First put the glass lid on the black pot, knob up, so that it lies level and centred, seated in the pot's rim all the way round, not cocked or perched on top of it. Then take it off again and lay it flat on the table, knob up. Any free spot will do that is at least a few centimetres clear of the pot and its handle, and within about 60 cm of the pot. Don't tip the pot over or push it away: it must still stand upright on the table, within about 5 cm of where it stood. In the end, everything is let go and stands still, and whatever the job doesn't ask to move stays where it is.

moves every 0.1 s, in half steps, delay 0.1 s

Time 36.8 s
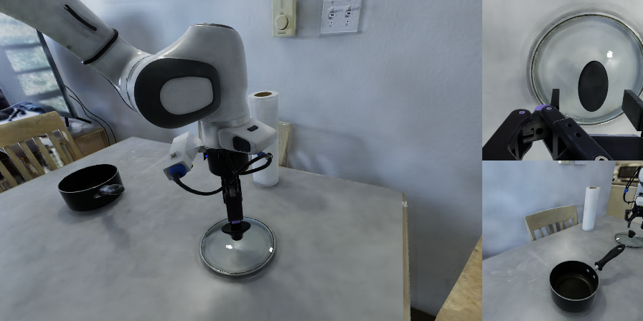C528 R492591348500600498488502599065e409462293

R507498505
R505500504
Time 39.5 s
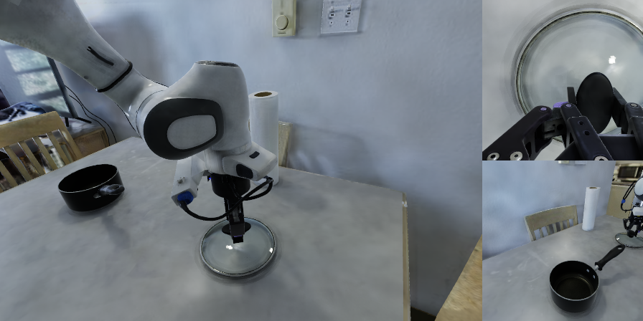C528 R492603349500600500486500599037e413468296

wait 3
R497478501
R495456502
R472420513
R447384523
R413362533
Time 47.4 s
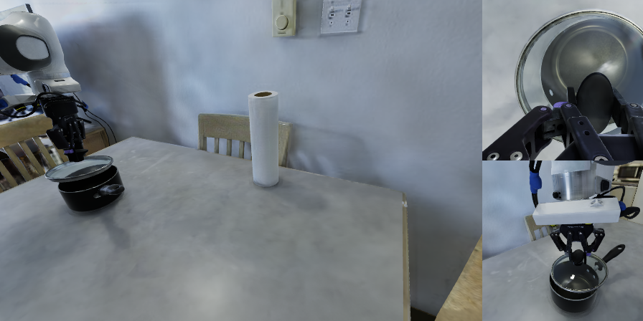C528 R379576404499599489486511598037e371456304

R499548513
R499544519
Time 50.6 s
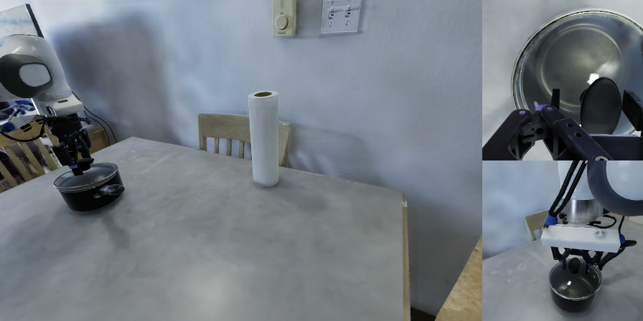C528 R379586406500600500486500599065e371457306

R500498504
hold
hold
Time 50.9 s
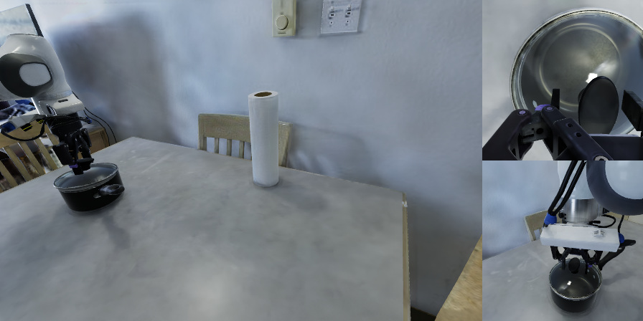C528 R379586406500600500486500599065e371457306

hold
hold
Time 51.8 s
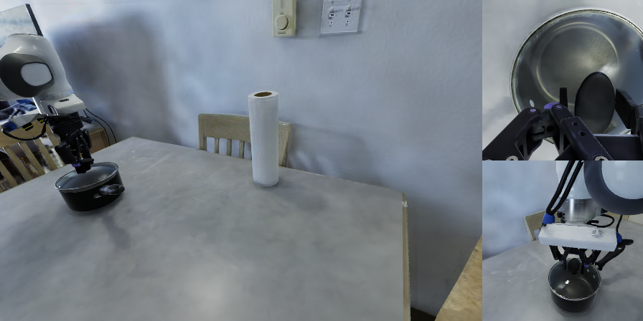C528 R379586407500600500486500599046e371457306

R499502497497500501460
R499502497499500502463
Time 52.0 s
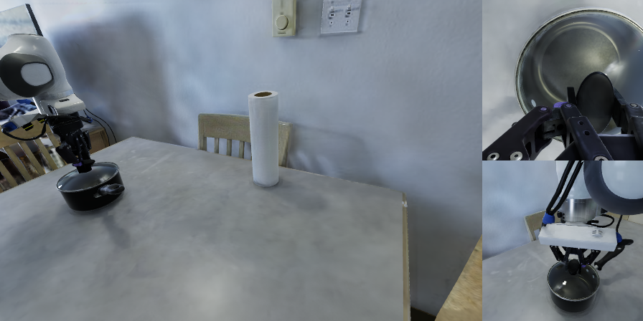C528 R379586407500600500486500599037e371457306

R499502497499500502463
R499502497499500502463
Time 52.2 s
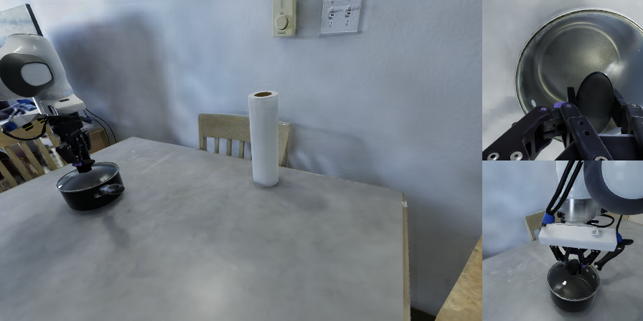C528 R379586407500600500486500599037e371457306

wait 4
R499498502
R499496508
R499496513
R502498518
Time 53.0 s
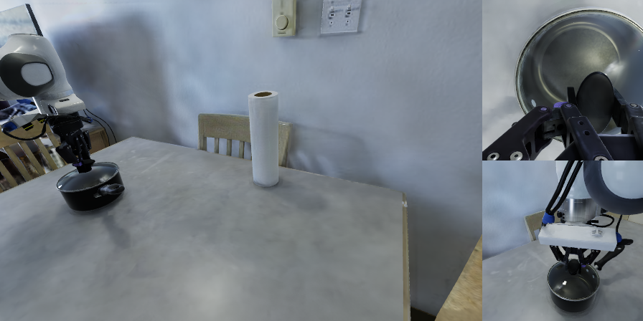C528 R379586407500600500486500599037e371458306

R500498517
R501500515
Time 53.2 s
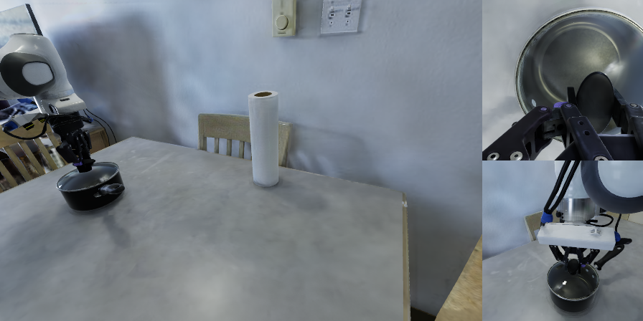C528 R379586408500600500486500599037e371458307

R500500511
R500502506
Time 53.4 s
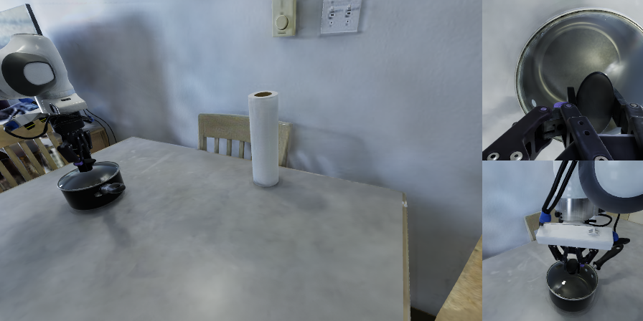C528 R379586408500600500486500599037e371458307

R499502504
R499504502
R499504502500500500528
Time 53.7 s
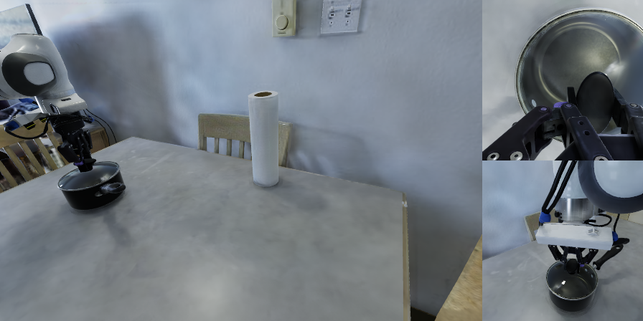C528 R379586409500600500486500599037e371458307

R499504502500500500528
R499502502500500500528
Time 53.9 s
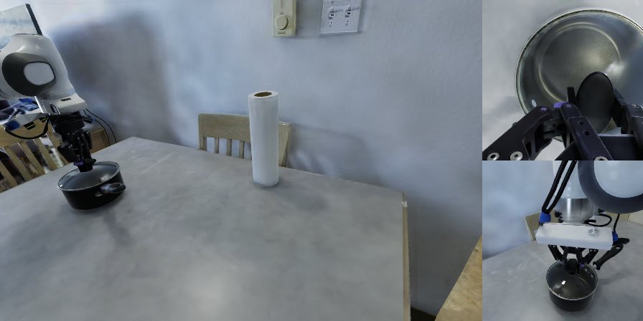C528 R379586408500600500486500599041e371459307

R499500504502500501520
R500494506502500501511
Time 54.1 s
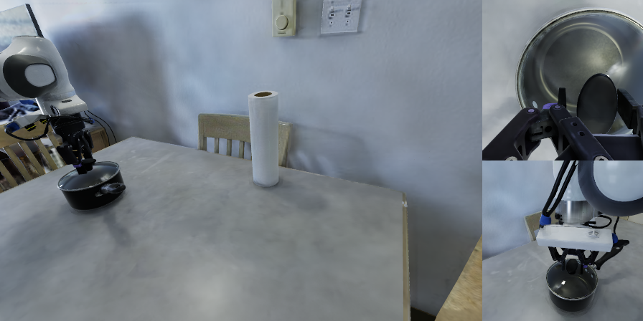C528 R379587408500600499486501599058e372459308

R500492506
R499494504
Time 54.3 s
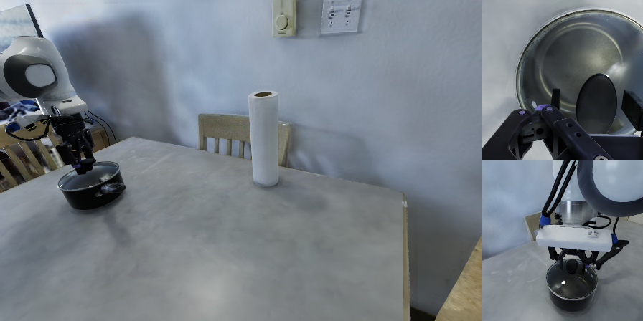C528 R379587409500600499486501599065e372459308

R499496502
hold
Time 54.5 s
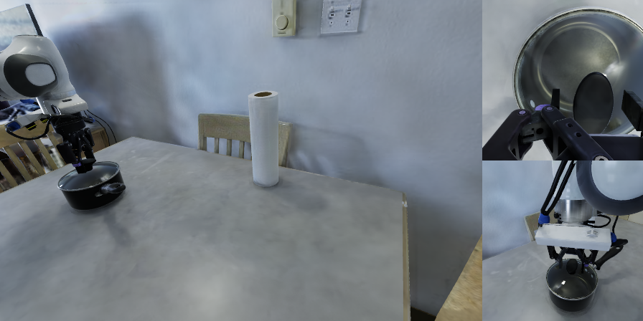C528 R379587409500600500486500599065e372459308

hold
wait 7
R501498498500500500460
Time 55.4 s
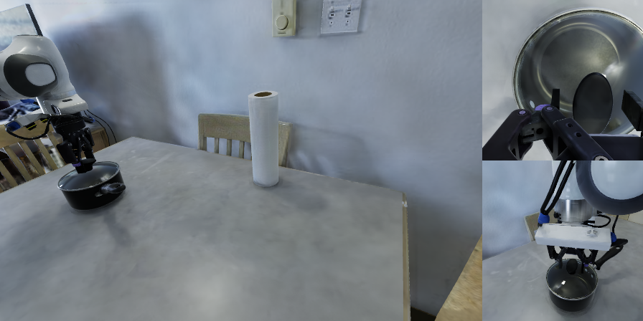C528 R379587409500600500486500599065e372459308

R501498498500500500460
R501498498500500500460
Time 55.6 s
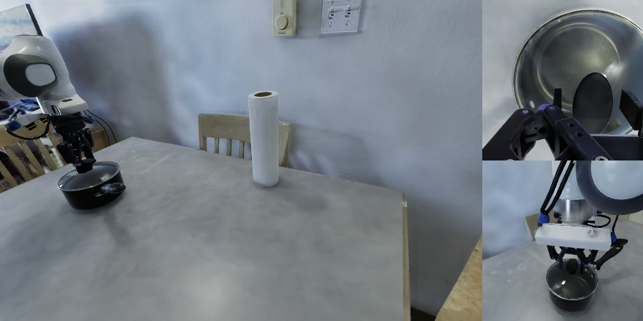C528 R379587409500600500486500599056e372459308

R501498498500500500460
R501498498500500500460
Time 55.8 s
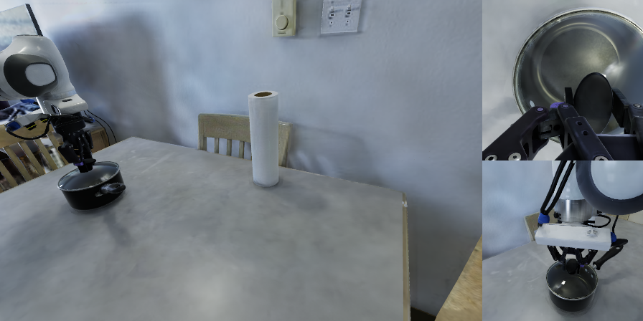C528 R379586409500600500486500599039e372459308

R501498498500500500464
R501498498500500500464
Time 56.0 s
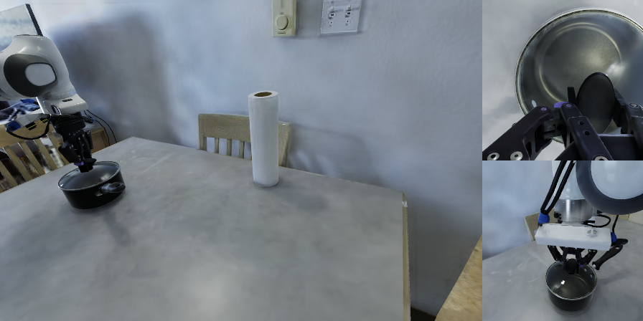C528 R379586409500600500486500599037e372459308

R501498498500500500464
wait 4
R501484498
R501468498
R499430497
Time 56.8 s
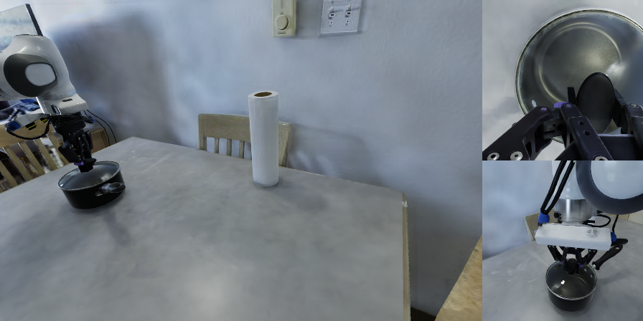C528 R379586409500600500486500599037e372459307

R498396495
R494362487
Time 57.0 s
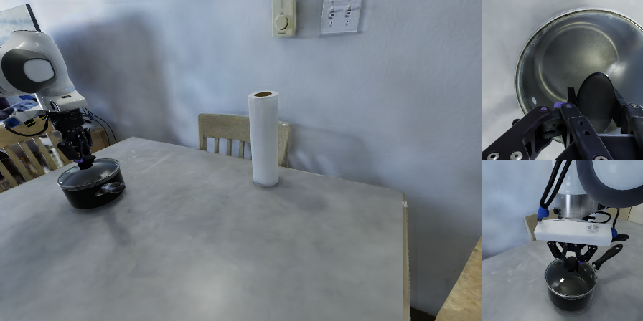C528 R379583409500600500486500599037e371457306

R492340482
R494334466
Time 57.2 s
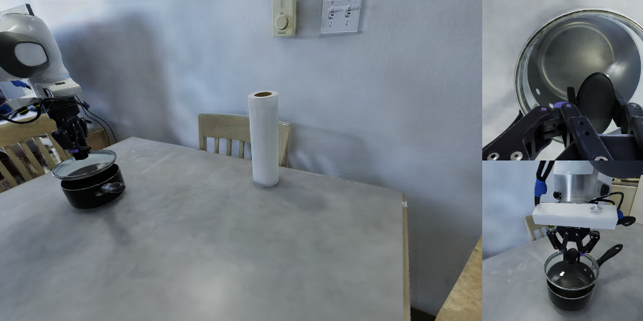C528 R379573409500600500486500599037e371454302

R494336453
R509358426
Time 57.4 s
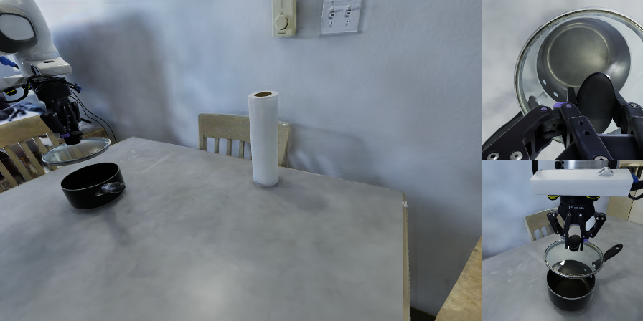C528 R379561407500600501486499599037e370449296

R524380402
R541422391
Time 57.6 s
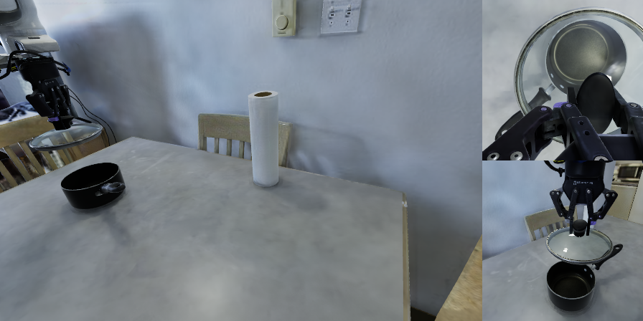C528 R379549403500600501486499599037e370445289

R550454391
R552474396
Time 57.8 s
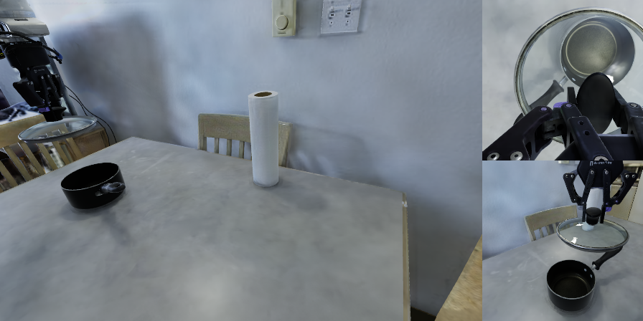C528 R382543396500600500486500599037e370442281

R538488422
R538496429
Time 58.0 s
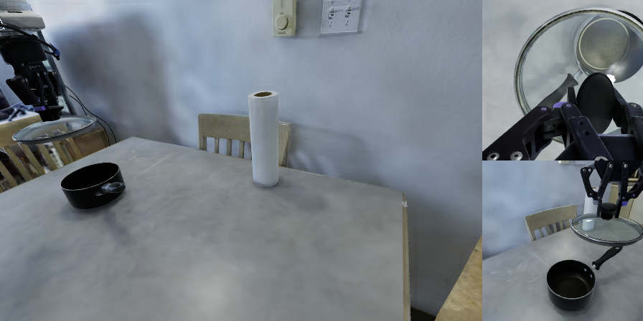C528 R387541389500600500486500599036e370439275

R543502433
R550506429
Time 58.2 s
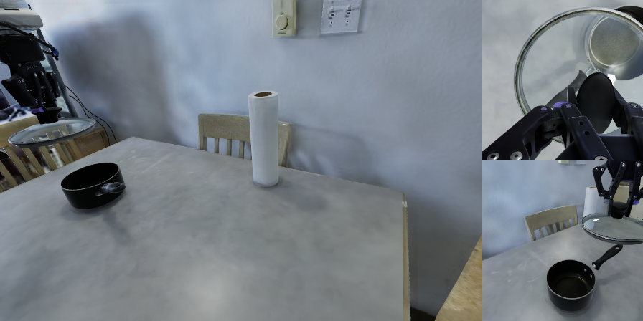C528 R390541383500600499486501599036e370438271

R544504446
R548506447
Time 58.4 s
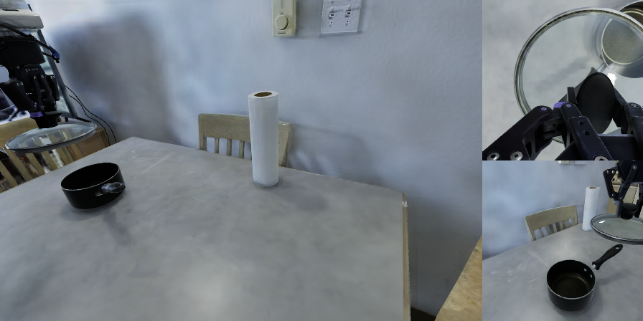C528 R393542378499600497486502599036e370437268

R551510449507500498490
R557516445507500498490
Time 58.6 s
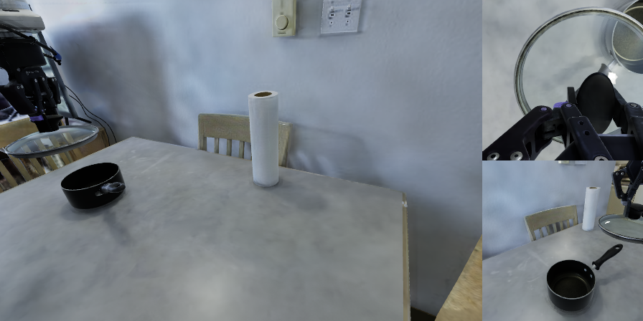C528 R397543373499600497486503599036e370437265

R549514456505502498490
R551516455505502498490
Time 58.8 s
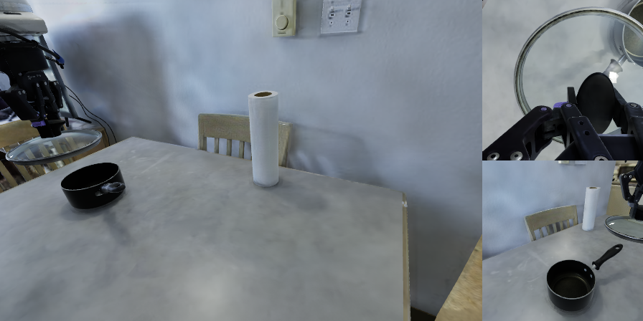C528 R400545368498600498486502599036e370436262

R554520454506500496490
R561526451506500496490
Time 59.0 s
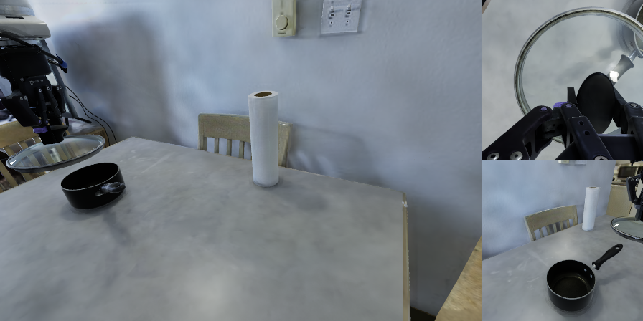C528 R404547364498600498486502599036e370436260

R553520460504500495490
R558522460504500495490
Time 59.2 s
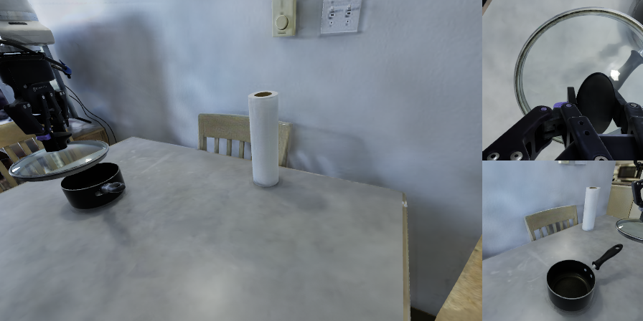C528 R407549360497600498487502599036e370436258

R561526459505498493490
R568532455505498493490
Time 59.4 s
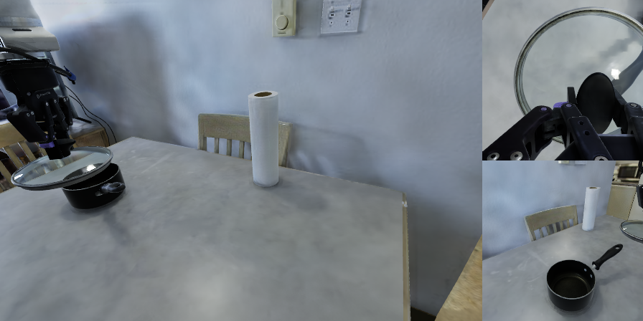C528 R411552357497600498487501599036e370436257

R558526464503498493490
R559530462503498493490
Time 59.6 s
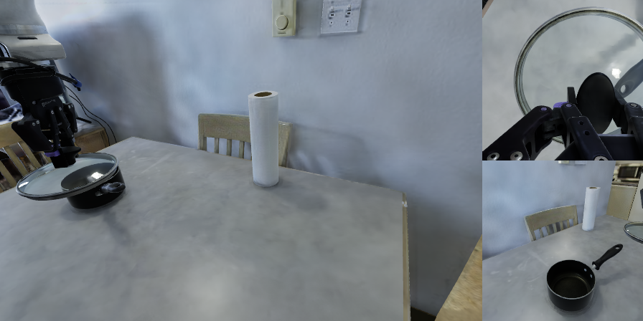C528 R415555353497600499487501599036e371436256

R561532463503498493490
R567540459503498493490
